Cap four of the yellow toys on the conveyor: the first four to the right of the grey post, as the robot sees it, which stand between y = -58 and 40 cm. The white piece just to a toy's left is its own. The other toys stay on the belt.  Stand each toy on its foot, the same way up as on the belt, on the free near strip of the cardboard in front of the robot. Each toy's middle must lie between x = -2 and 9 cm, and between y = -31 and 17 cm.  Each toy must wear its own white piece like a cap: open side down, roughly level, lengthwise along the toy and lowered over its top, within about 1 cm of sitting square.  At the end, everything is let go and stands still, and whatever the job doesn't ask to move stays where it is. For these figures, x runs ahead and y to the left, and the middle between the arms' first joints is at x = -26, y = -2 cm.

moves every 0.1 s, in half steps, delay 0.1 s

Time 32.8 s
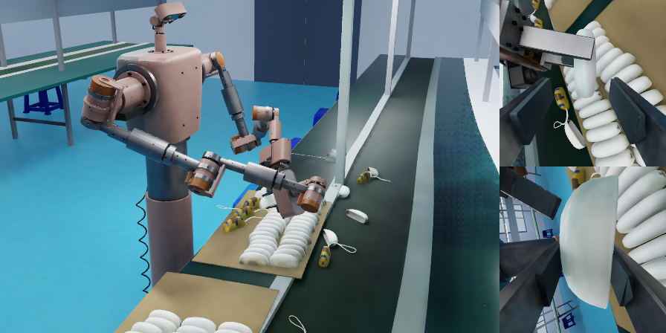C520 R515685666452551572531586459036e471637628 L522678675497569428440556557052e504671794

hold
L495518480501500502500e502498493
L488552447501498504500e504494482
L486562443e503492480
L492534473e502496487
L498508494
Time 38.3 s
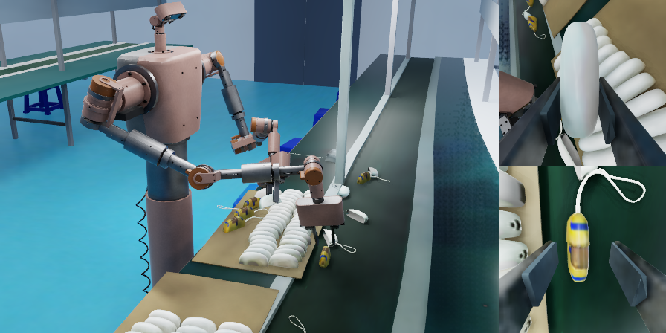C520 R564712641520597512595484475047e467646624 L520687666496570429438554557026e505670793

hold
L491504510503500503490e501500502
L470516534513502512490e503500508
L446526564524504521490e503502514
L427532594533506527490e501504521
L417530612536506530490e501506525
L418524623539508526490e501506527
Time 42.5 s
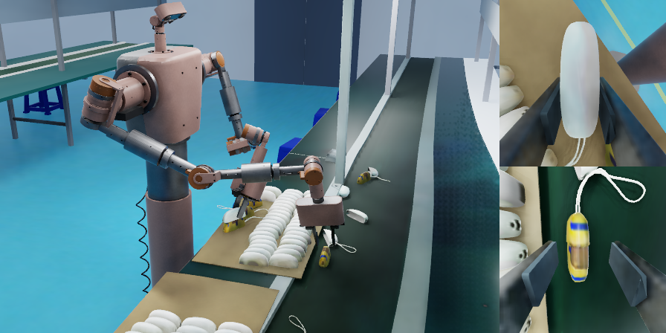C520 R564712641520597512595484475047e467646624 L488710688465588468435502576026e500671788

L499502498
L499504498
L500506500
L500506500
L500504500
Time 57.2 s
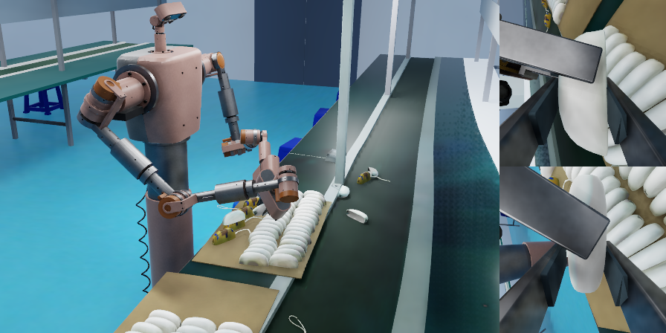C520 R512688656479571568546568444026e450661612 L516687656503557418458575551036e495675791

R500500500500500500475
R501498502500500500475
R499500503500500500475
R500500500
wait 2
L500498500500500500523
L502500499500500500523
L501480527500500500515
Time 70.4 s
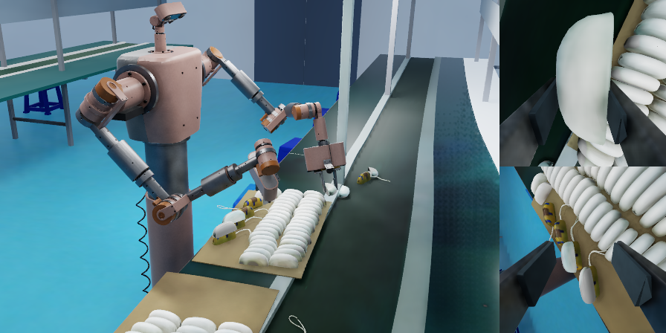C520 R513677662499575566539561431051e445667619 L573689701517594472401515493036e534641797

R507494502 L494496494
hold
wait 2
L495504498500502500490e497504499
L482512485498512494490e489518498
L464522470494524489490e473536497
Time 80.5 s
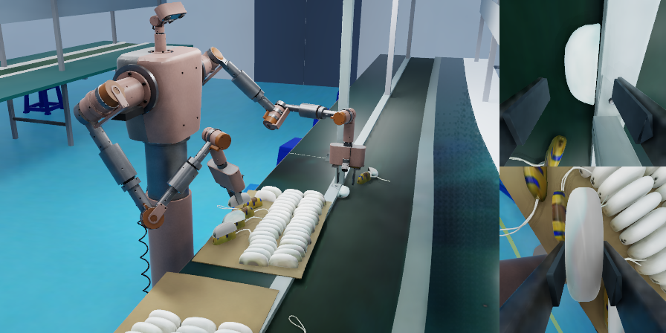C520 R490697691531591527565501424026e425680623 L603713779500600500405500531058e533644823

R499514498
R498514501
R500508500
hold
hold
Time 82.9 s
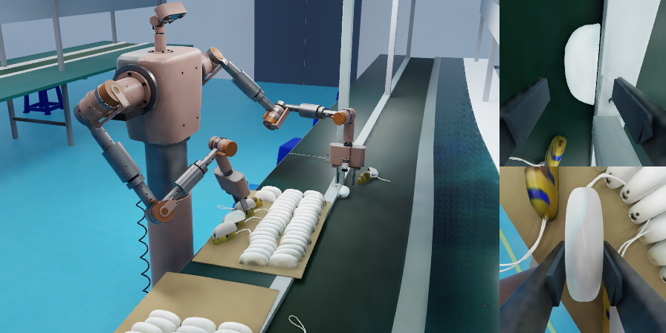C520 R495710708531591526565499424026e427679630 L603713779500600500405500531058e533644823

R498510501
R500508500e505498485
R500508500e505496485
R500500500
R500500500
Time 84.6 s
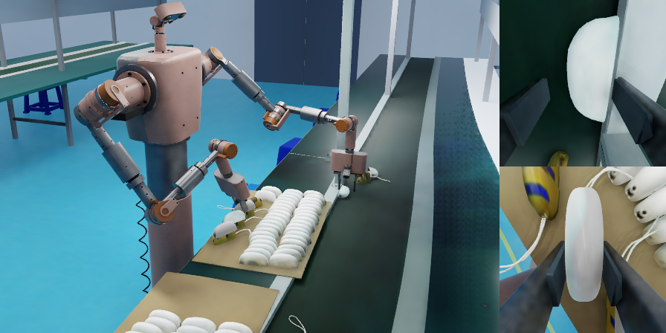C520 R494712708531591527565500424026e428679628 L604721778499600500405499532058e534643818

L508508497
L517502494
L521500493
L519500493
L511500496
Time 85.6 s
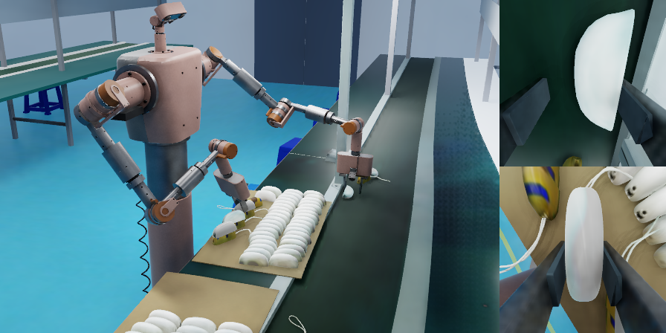C520 R494712708531591527565500424026e428679628 L611722776499600500405499532058e537638811

L500486500
L494474502
L494474502
L495478504
L497488503
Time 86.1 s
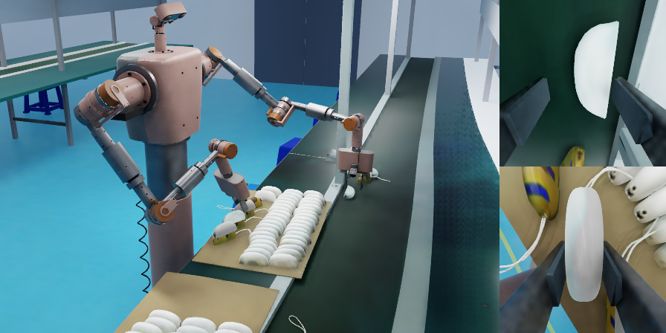C520 R494712708531591527565500424026e428679628 L610717775500600500405500532058e537637812

L500496500
hold
hold
R500500500500500500519 L495506504500500500494
R500500500500500500519 L489512506500500500494
R500500500500500500510 L491520503
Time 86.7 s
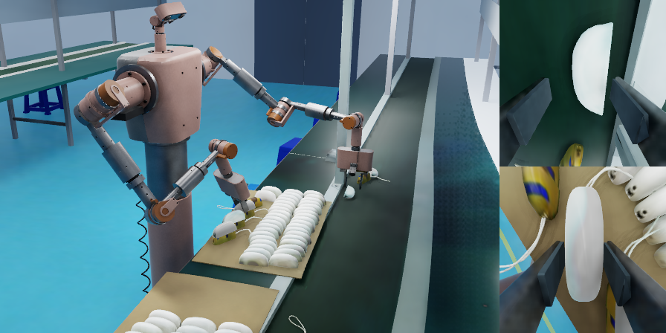C520 R494712708531591526566500424045e428679628 L609717776500600500405500532054e537638813

L497524503
L498522501
L498522501
L500524500
L500524500
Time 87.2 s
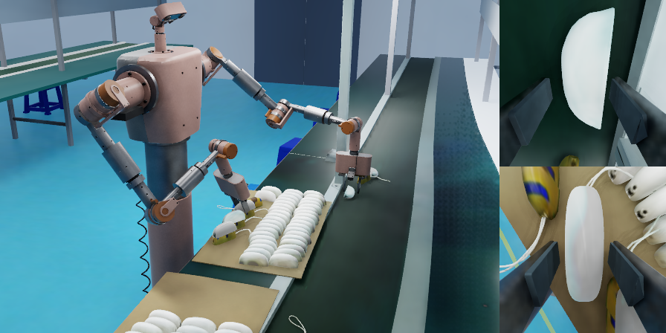C520 R494712708531591526566500424045e428679628 L609723777500600500405500532053e536640813

L499512498500498500460
L497504499500498500460
L500502500500500500463
L500500500500500500463
L500500500500500500463
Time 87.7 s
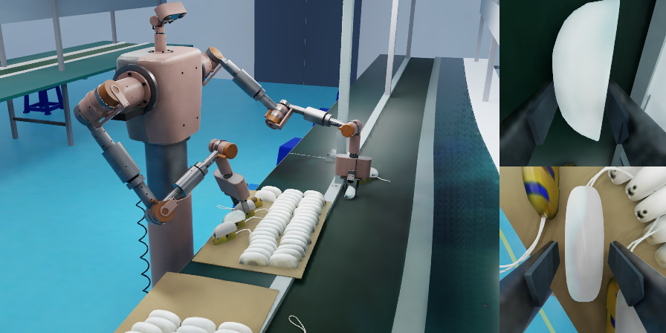C520 R494712708531591526566500424045e428679628 L609725777500600500405500531038e536640813

hold
R500468500500500500507 L497470499
R501438497500500500507 L498440494499502498490
R519420476513506502500e533482480 L489426481497512492490
R533418454525514506500e523484458 L482424473495520487490
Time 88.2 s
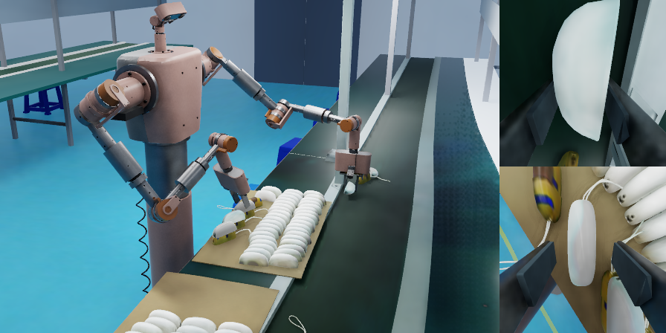C520 R494702707529591530565504424052e431677627 L608715774502600499406502535038e535641816

R545426435528518507500 L477432470495522487490
R548434428529518509500 L477440470496520489490
R549438423531518508500 L476442468496520489490
R551438422531518508500 L476442468495520487490
R550438425529518509500 L476442468495520487490
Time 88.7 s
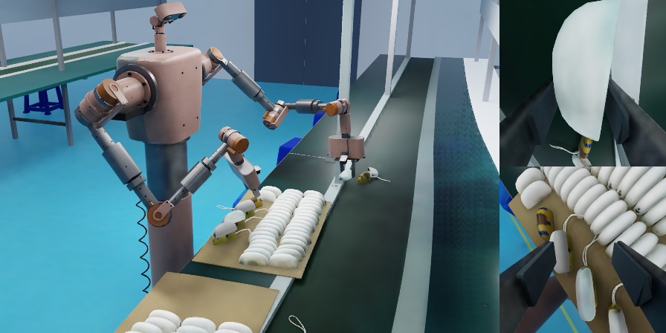C520 R507685689529583548550530419052e433674617 L602698765513599493415515551038e533643824

R550436425529518509500 L476442468496520489490
R550436425531518508500 L476442468495522487490
R550438425531518508500 L476442468495524485490
R539448437531518508500 L480452473495522487490
R531458451531518508500 L484464480496518489490
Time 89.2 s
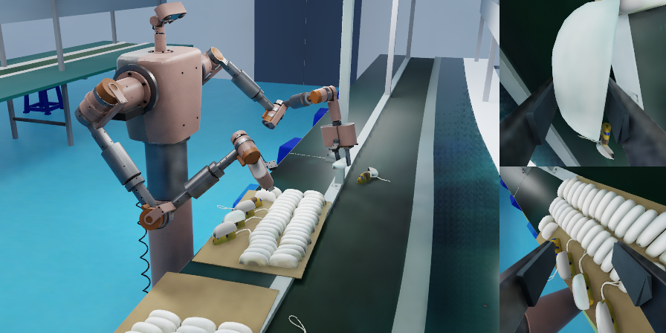C520 R519669671532569565534555424052e435672611 L596683757523596485430527566038e532643828

R517478475517510505500 L493482492498510494490
R506496492 L497496499
hold
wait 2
L477496442495510491490e491522474
L427476337481524477490e467560420
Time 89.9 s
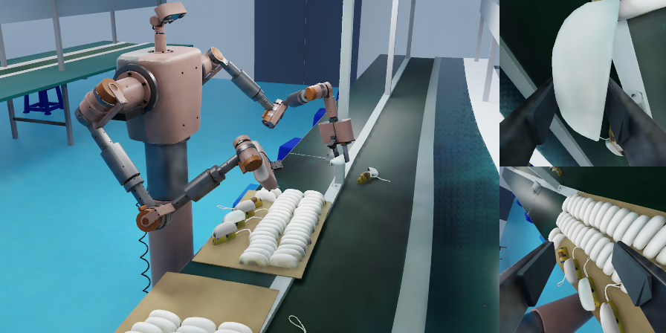C520 R521666667534565568529561426052e435671609 L594681753527595483435531570038e531645827

L408464314474528475490e459566408
L443478399483516489490e474536452
L486496479
hold
hold
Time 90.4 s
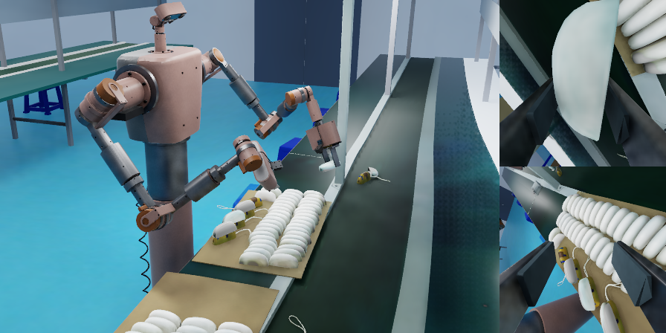C520 R521666667534565568529561426052e435671609 L581677729533589468449546573038e524656815

hold
L493506486497502499490e494508496
L473524448491506493490e474530486
L442540402481512488490e445558477
L403544365469518485490e418578468
L372530344460520482490e396586465
L348504342456522484490e383582463
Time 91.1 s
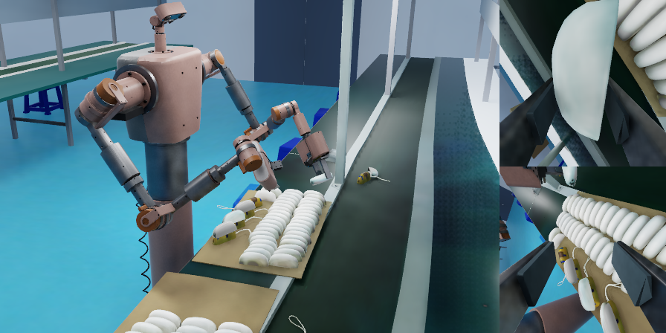C520 R521666667534565568529561426052e435671609 L565684702540574446464566565038e511667810

L339474353452522485490e379570465
L351450379454518489490e386556471
L379446416463512492490e407538476
L426460452477506495490e442522487
L471484483491504499490e476508494
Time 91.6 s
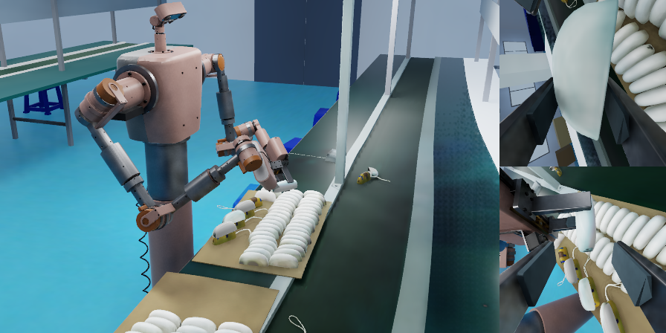C520 R521666667534565568529561426052e435671609 L532674675536546419480589542038e487681804

L494498496
hold
hold
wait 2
R511516519499498498500e500504513
R532548554496496495500e503508531
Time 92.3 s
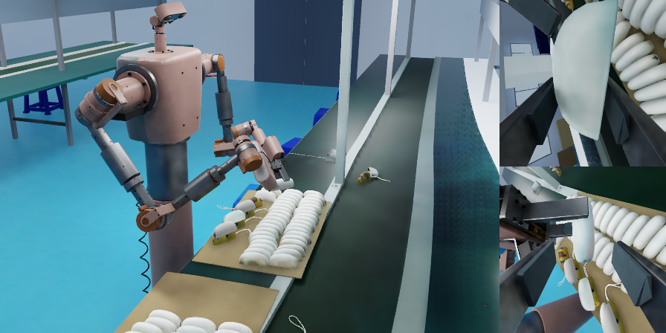C520 R522667669534565568531561427052e435672610 L531673674536546419480589541038e485681803

R533556563496494495500e504508535
R513530536e502504518
R503506509
hold
hold
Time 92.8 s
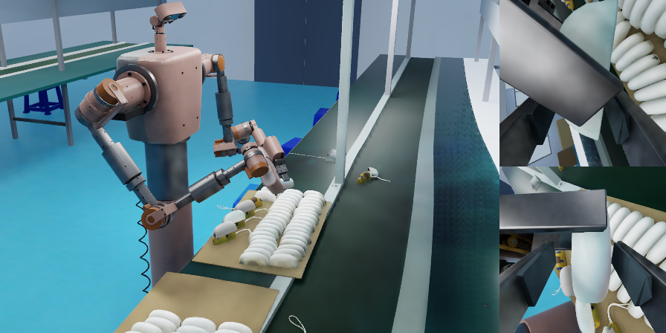C520 R526674677533565568534559427052e435673615 L531673674536546419480589541038e485681803

hold
R499500498500502500460
R499500498500502500460
R502502499498500501469
R499500503500500500474
R498500501500500500475
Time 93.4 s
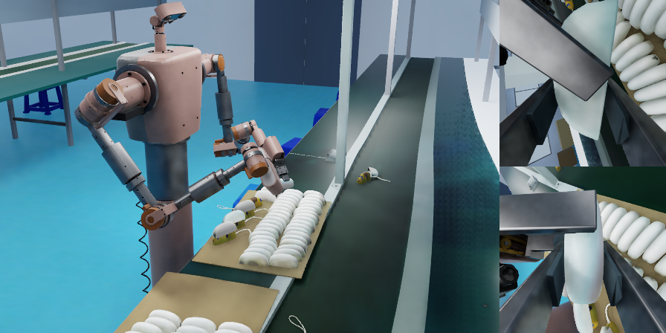C520 R526675676534566567533558426026e435673615 L531673674536546419480589541038e485681803

R498500501500500500475
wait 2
L501500502500500500521
L500500500500500500521
L491484522500500500514
L482468545
L505452551
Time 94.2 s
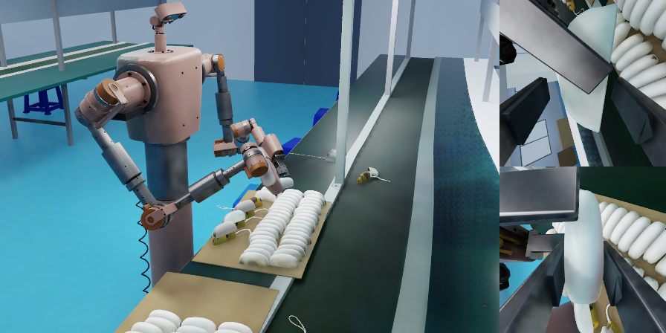C520 R526674676534566567533558426026e435673615 L530670679536545419480589541058e487681805

L531444552
L559438545
L570440536e565472509
L561452527e553474506
L546462522
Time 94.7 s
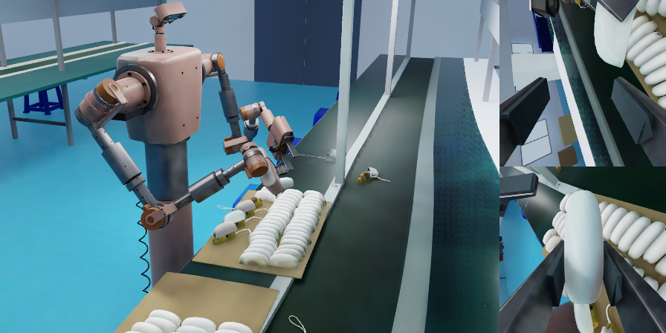C520 R526674676534566567533558426026e435673615 L542656689536545418479589540058e496677809

L524480513
L508494504
hold
hold
R496508508496498499490e501500502
R481530530482494498490e498504505
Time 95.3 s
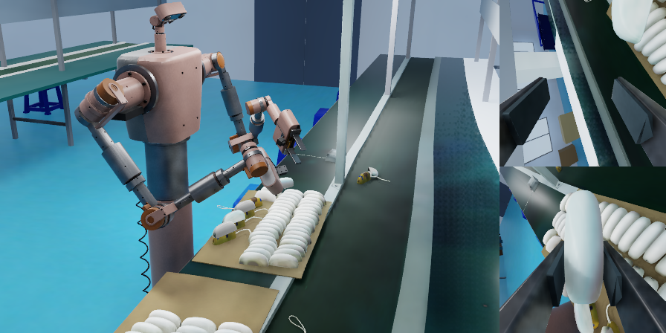C520 R525675677533566567534558426026e434673615 L545653690536545418480589540058e501675810

R460556561468490492490e491508512
R440572583457484486490e485514516
R425574593453480481490e483514519
R416564598457476475490e481514519
R413550595462474471490e481514517
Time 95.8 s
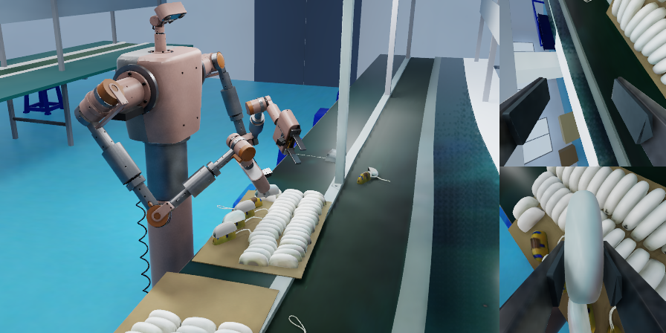C520 R511691697537582544551522417026e432676618 L545653690536545418480589540058e501675810

R416534585471476472490e484512514
R431518567481480475490e489508510
R455508540488488485490e494504506
R480504516496496495490e497502503
R497500503
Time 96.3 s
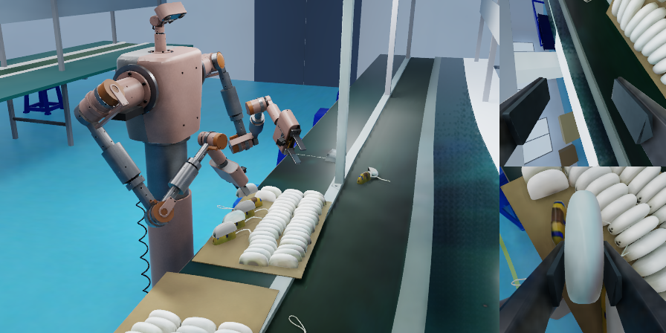C520 R496696711545581537563500423026e429678621 L545653690536545418480589540058e501675810

hold
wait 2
R500506500
R500512500
R500512500
R500514500
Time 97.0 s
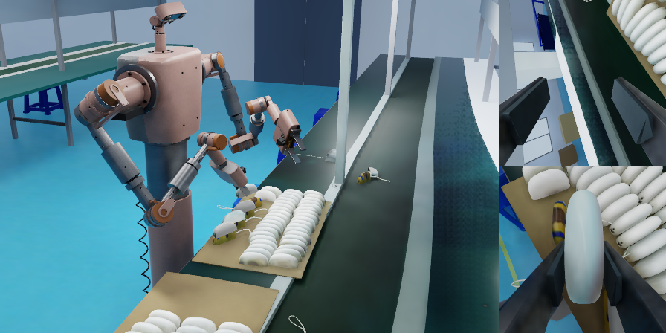C520 R496697711546581537563500422026e428678621 L545653690536545418480589540058e501675810

R500514500
R499514498
R499508498
Re490504508
Re493504509
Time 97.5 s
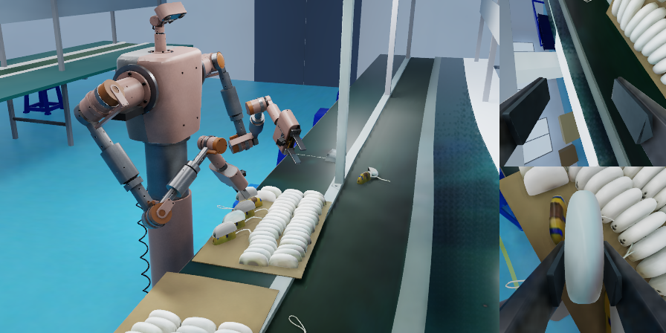C520 R496700711546581537564499423026e427679621 L545653690536545418480589540058e501675810

hold
hold
hold
R509506524e509498520
R526516580e530494561
R534522619499496498490e541486592
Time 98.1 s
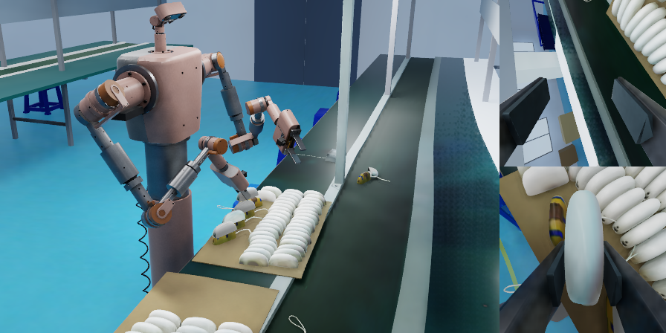C520 R499702717545581537563500422026e427679625 L545653690536545418480589540058e501675810

R524516602499496496490e532486578
R509506548e513492538
R501502510
hold
hold
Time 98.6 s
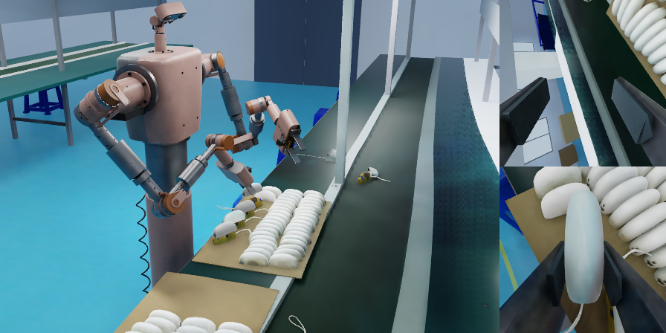C520 R502704731546581537564499423026e432677637 L545653690536545418480589540058e501675810

hold
R500504500
R500508500
R500510500
R500510500e481508513
R500512500e478510514
R500512500
R498510501
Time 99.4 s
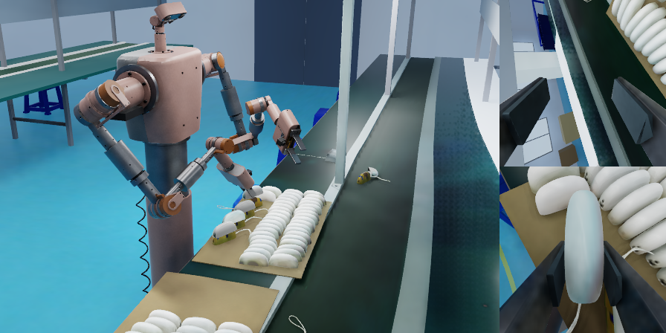C520 R502707730546581537564498423026e429679637 L545653691536545418480589540058e501675810

R500510500
R500512500
R500512500e483506510
R500512500e479508514
R498512501
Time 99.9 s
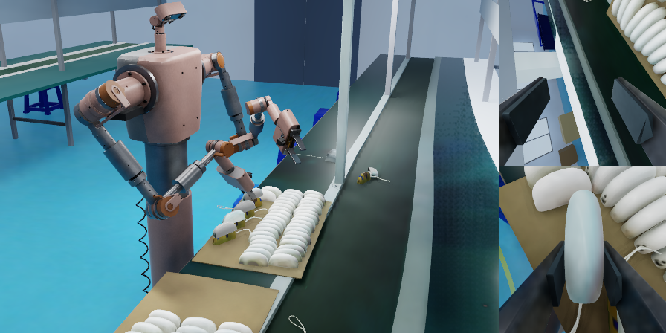C520 R502710730546581537564498423026e427679638 L545653691536545418480589540058e501675810

R498510501
R500510500
R500508500
R500508500
R500508500e486504509
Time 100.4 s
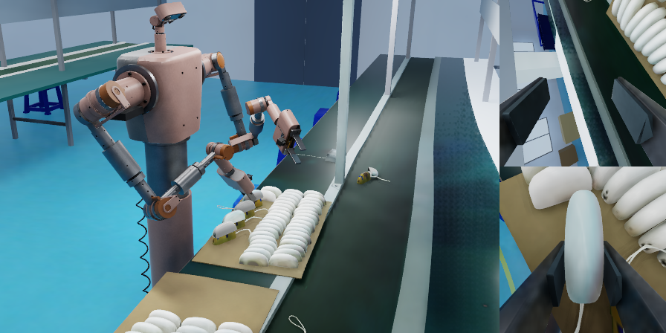C520 R502711731546580537564499423026e425680639 L545653691536545418480589540058e501675810

R500508500e485506512
R498508501
R499510498
R499508498
R498510501
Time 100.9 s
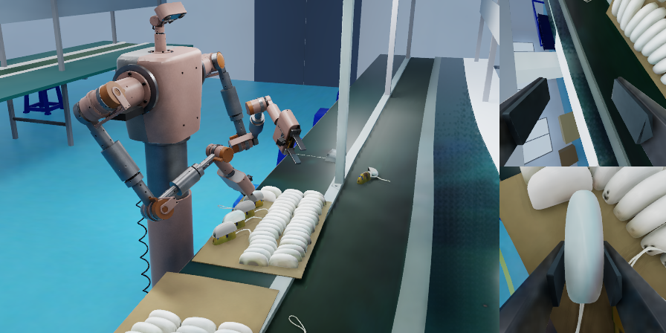C520 R503712731547580538564499423026e423681640 L545653691536545418480589540058e501675810

R500500500
R500500500
R498504501
hold
R499504498
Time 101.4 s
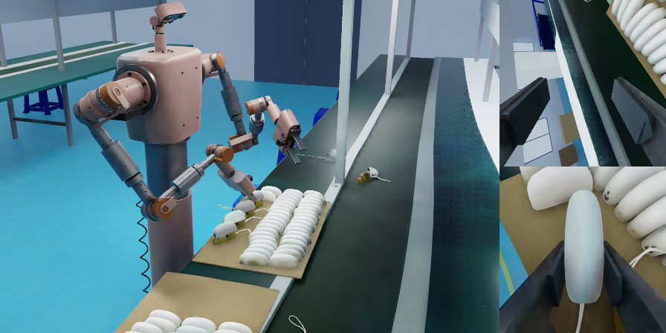C520 R503712731547580538564499423026e423681640 L545653691536545418480589540058e501675810

R499504498
R497502499500500500519
R497502499500500500519
R499480498500500500510
R500454500
R501432502
R503418501
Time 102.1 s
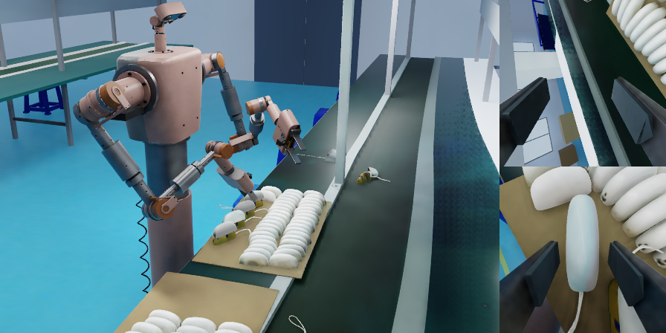C520 R502706730547581536564498423045e425680641 L545653691536545418480589540058e501675810

R503430501
R501448502
R501474502
R501490502e513494493
Re510496492
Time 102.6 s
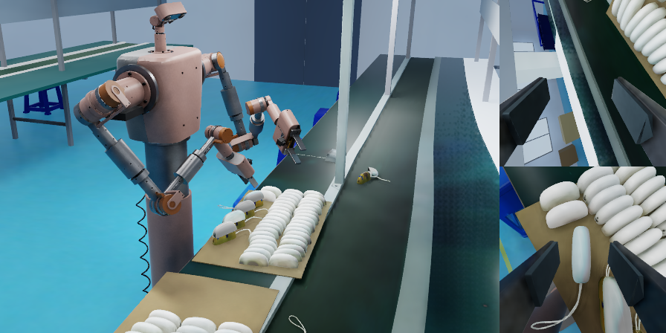C520 R503695731547580537563499423045e429678643 L545653691536545418480589540058e501675810

hold
hold
hold
hold
hold
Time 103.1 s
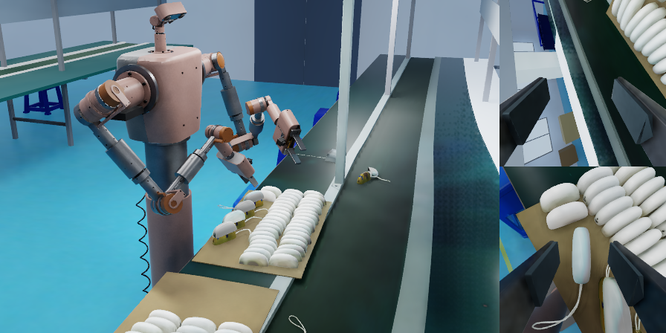C520 R503695731547580537564498423045e430677643 L545653691536545418480589540058e501675810

hold
hold
hold
hold
hold
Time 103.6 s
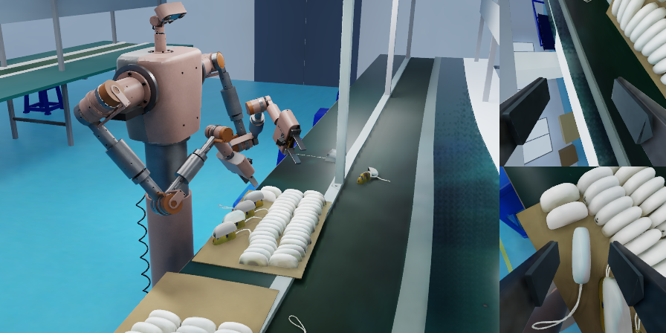C520 R503695731547580537564498423045e430677643 L545653691536545418480589540058e501675810

hold
hold
hold
hold
hold
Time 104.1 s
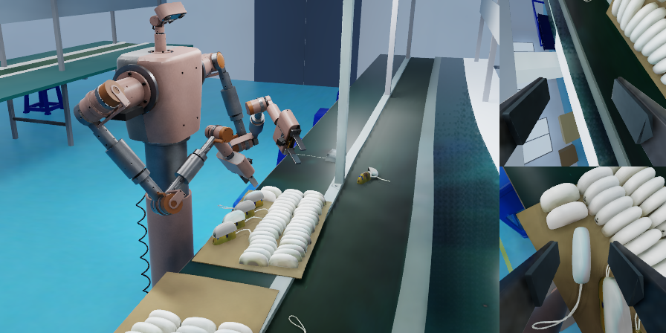C520 R503695731547580537564498423045e430677643 L545653691536545418480589540058e501675810

done
